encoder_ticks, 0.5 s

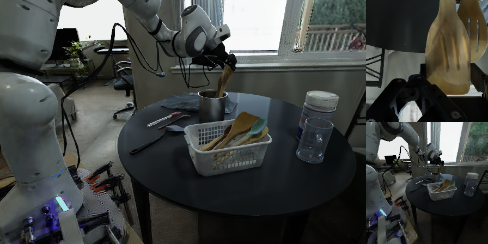R joints 13 29 -13 -102 4 175 5, 820 13 279, 70 -5 -72, 6 100 -1, 60. Camera -1 -569 499, 59 67 -46, 74 -68 -3
2201,2373,1898,889,2094,4036,2107,60

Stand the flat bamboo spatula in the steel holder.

2213,2385,1885,873,2090,4071,2117,20
